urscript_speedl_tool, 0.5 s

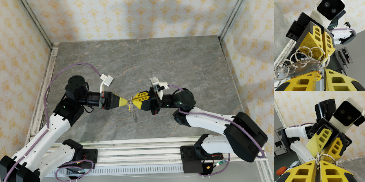R -18 660 317, -96 -27 -11, -21 38 90, 3. L -61 660 313, 99 8 -7, 3 -87 -48, 9. Camera 975, -2 88 48, 100 2 0

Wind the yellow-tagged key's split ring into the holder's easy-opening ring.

speedl(in_tool([0.006, 0.002, 0.001, 0.11, -0.15, 0.06]), a=5) # right
rq_move(255) # right
speedl(in_tool([0.000, 0.000, 0.000, 0.00, 0.00, 0.00]), a=5) # left
rq_move(232) # left
